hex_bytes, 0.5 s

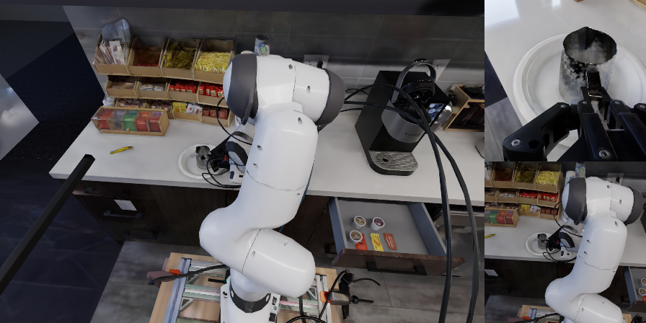R -130 782 716, -66 54 52, 62 1 79, 15. Camera 852, 0 74 67, 100 0 0

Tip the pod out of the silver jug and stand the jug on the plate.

8038047F87F68178058C6
